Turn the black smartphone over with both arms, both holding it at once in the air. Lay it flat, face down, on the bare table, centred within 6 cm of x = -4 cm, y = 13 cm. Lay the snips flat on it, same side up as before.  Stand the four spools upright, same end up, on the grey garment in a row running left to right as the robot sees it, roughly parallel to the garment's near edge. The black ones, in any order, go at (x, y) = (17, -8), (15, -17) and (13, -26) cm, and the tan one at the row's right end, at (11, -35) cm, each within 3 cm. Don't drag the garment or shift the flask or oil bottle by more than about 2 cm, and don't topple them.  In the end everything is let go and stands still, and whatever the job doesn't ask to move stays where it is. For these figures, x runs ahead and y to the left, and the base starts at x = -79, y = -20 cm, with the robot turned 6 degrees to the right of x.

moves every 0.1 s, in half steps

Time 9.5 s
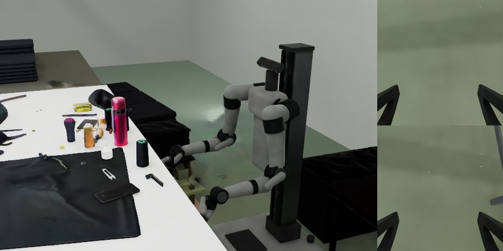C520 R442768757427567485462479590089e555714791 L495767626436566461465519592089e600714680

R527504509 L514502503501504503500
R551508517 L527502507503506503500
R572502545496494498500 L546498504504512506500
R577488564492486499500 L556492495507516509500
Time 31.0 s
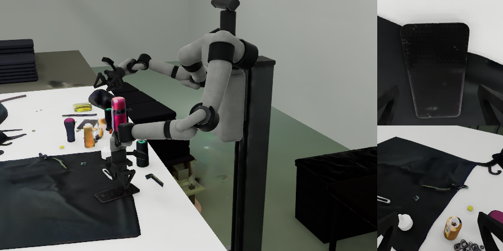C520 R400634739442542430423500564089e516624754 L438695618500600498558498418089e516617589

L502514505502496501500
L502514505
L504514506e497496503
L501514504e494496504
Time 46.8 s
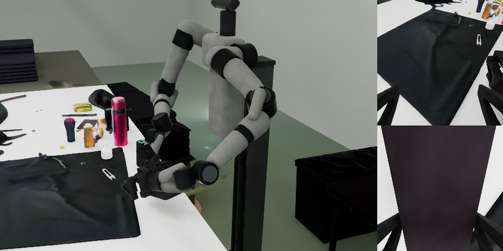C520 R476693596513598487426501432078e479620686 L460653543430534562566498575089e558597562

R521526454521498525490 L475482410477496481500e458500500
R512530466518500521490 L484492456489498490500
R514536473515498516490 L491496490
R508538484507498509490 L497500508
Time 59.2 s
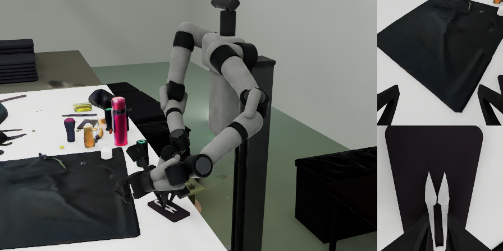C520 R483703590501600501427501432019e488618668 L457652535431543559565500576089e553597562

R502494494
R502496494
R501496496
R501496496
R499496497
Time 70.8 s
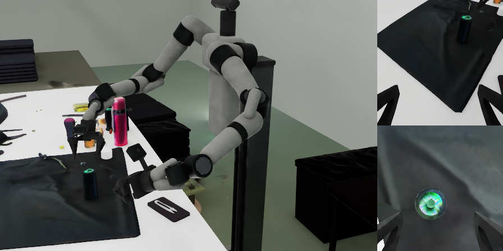C520 R408665614497587451400499505079e466608702 L457652535431543559565500576089e553597562

R475504635513514494500
R474510637513516494500
R475508634512516496500
R478506626510514495500
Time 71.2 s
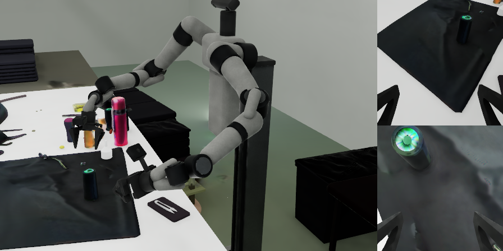C520 R403666639494590458401500514079e466606718 L457652535431543559565500576089e553597562

R477508628510514495500
R478508630510514495500
R480506627510514495500
R480506627510514495500
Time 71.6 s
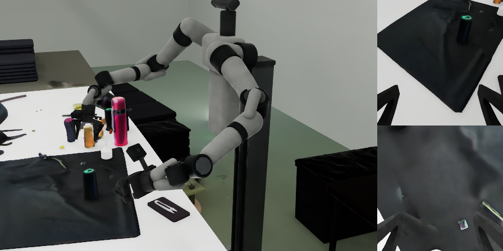C520 R397666663492593464403500524079e468602730 L457652535431543559565500576089e553597562

R479504624510514495500
R479504622508512495500
R479504622508512495500
R479506629510514495500
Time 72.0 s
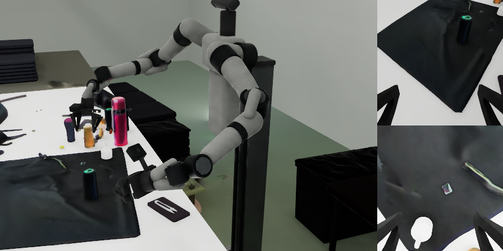C520 R392666686490595471405500532079e471597739 L457652535431543559565500576089e553597562

R480506627510514495500
R479504624508514495500
R479504624508514495500
R479502624510514495500
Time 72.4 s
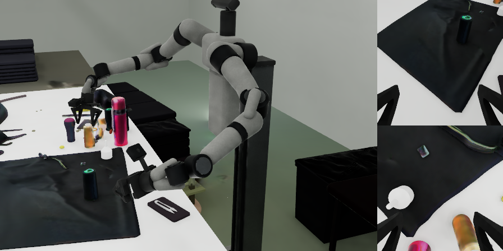C520 R387667710491597477409501541079e472594743 L457652535431543559565500576089e553597562

R479506622510512497500
R476506619510512497500
R480520601510512497500
R485534577507510498500
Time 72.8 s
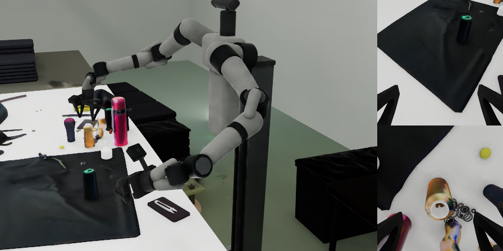C520 R382670735490598485413498550079e471592743 L457652535431543559565500576089e553597562

R496528524
R501512496
R499498491
R500496494
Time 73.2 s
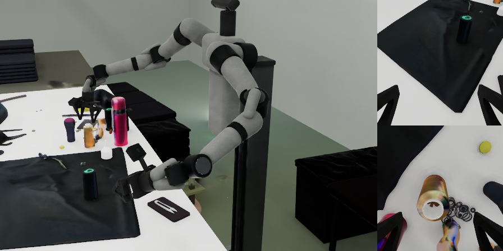C520 R381673736490598485414499550079e470594741 L456652535431543559565500576089e553597562

R501496496
hold
R504514495
R505530491
R506548489
R506560494
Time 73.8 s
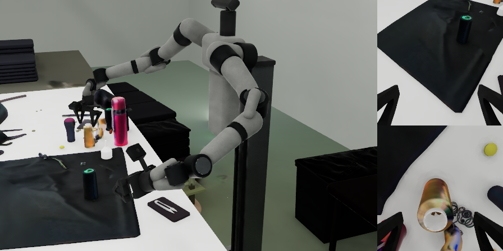C520 R382679735491598485413499550079e470597739 L456652535431543559565500576089e553597562

R506554496
R502542494
R498522495
R499508497
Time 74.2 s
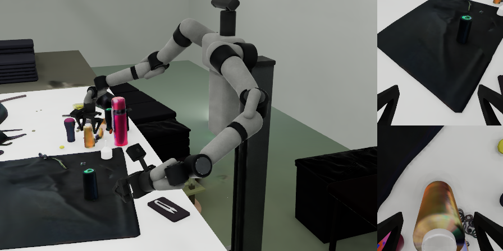C520 R383686735492599485413500550079e469600734 L456652535431543559565500576089e553597562

R497496497
R496494501
R497496503
R497498501
R497496501
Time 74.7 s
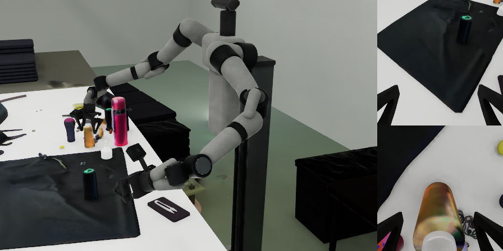C520 R383686735491598485413500550079e469600734 L456652535431543559565500576089e553597562

R497496501
hold
hold
hold
hold
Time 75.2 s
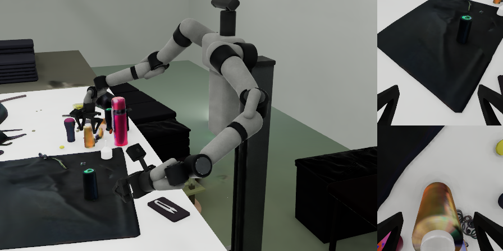C520 R382686735491598485413500550079e469600734 L456652535431543559565500576089e553597562

R500498500500500500460
R500498500500500500460
R500498500500500500464
R500498500500500500484
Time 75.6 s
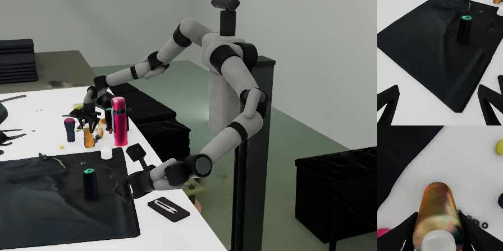C520 R382686735491598485413500550044e469600735 L456652535431543559565500576089e553597562

R500498500500500500486
R500498500500500500486
R500498500500500500486
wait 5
R501472496
R503448492
R510436461501494498490
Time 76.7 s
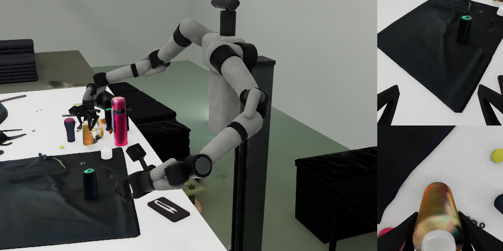C520 R382680732490598485413499549044e470598737 L456652535431543559565500576089e553597562

R519444437503492497490
R526462399501488498490
R527476384498486499490
R527486382501488498490
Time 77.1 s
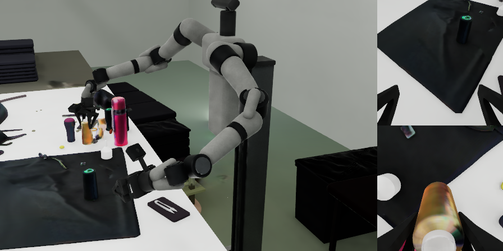C520 R386673713492598484409499542044e471596739 L456652535432543559565500576089e552597562

R525486382501490498490
R526484369498486499490
R522484372498486499490
R522496380500488500490
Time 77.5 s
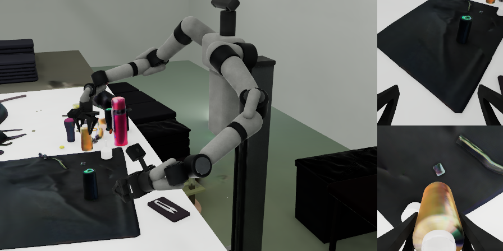C520 R391672689494598483406500534044e468597732 L456652535432543559565500576089e552597562

R522508378500488500490
R520538407501488498490
R517562440501490498490
R510564478
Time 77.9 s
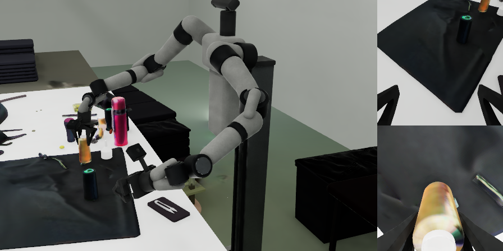C520 R393679672494598483404499527044e465602722 L457652535431543559565500576089e553597562

R511560493
R508532496
R503508497
hold
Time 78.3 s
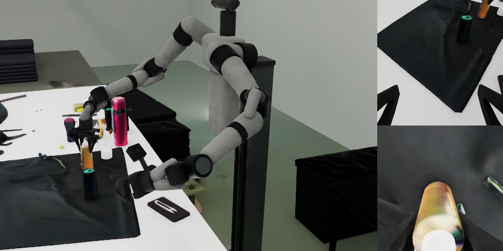C520 R394685672496599483404500527044e466605720 L457652535431543559565500576089e553597562

hold
R503498499500500500537
R502498501500500500537
R500498500500500500528
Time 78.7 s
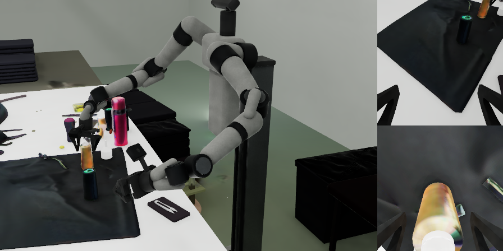C520 R394685672495598483404500526075e466605720 L457652535431543559565500576089e553597562

R501500503501500498508
hold
hold
hold
hold
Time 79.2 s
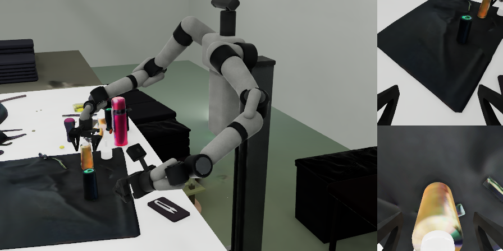C520 R394685672495599483404500526079e466605720 L457652535431543559565500576089e553597562

hold
R501470498
R499442497
R486414527499512504500
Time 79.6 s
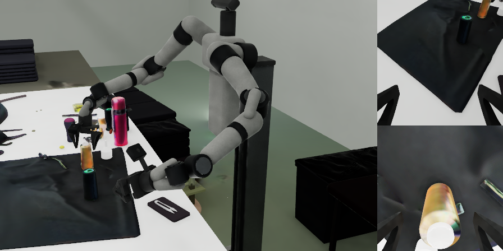C520 R394678671495598482404500526079e466602722 L457652535431543559565500576089e553597562

R476410560498524506500
R467440603497532508500
R459470625497536509500
R465498638498538506500
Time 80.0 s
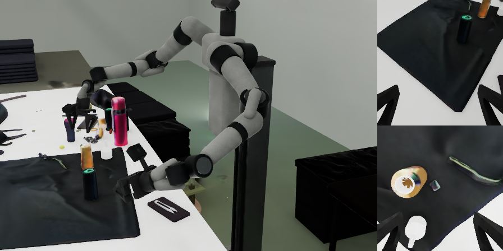C520 R386666688485597480411496545079e468599732 L457652535431543558565500576089e553597562

R474510635499538504500
R476506632496536505500
R478504637496538505500
R488508640496538505500
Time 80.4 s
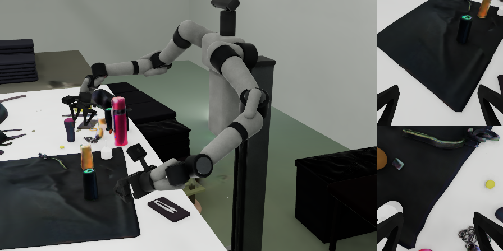C520 R380666713476595481426495567079e472601740 L457652535431543558565500576089e553597562

R494508634496536505500
R501508632496534505500
R505504632495534507500
R514504633497536508500
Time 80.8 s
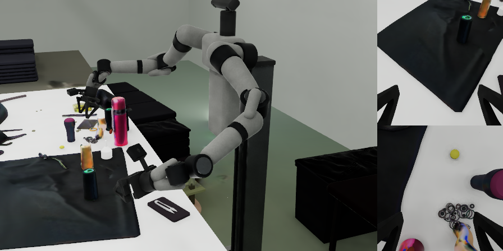C520 R379665739466593484445494583079e478604746 L457652535431543558565500576089e553597562

R522506633498536506500
R532508629496534505500
R537506628496534505500
R542506626496536505500
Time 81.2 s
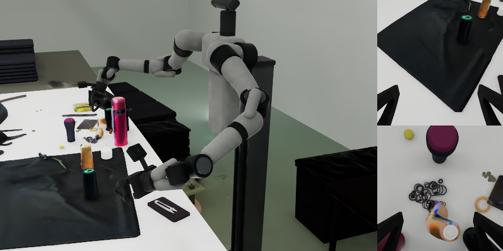C520 R383665764458590490467495594079e485608750 L457652535431543558565500576089e553597562

R545506623496536505500
R550508620496534505500
R553512619494534504500
R544528597494530504500
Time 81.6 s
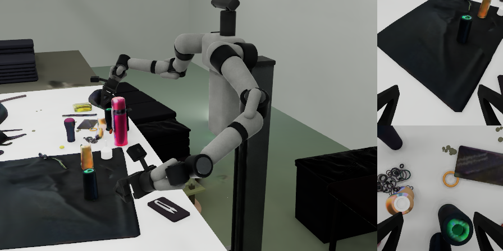C520 R392666789452588498491498600079e490611753 L457652535431543558565500576089e553597562

R534540576496528505500
R517530534497514503500
R506512506
R494492500
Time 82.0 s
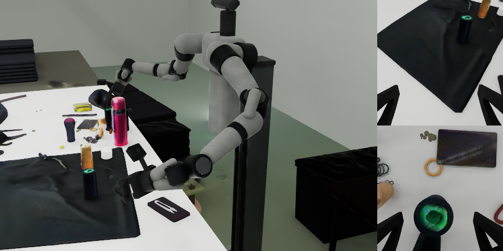C520 R397673796451587500500500600079e491613752 L457652535431543559565500576089e553597562

R494490500
R496492501
R497494501
R498494499
R498494499
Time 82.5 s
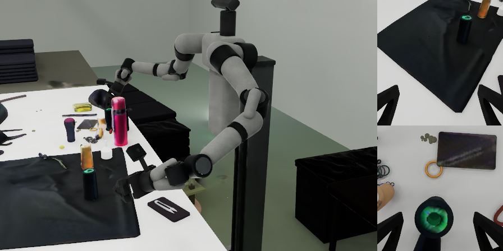C520 R396672796451587500500500600079e491613751 L457652535431543559565500576089e553597562

R500496500
hold
hold
R499496502
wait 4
R499514496
R499530491
R501550492
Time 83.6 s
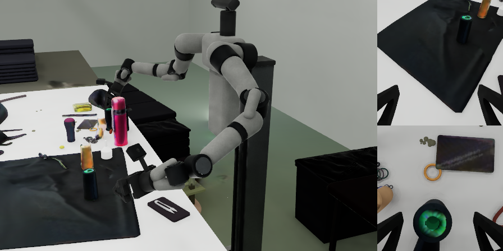C520 R395673796449586501500499600079e490613751 L457652535431543559565500576089e553597562

R505566487
R505556493
R499542496
R497518497
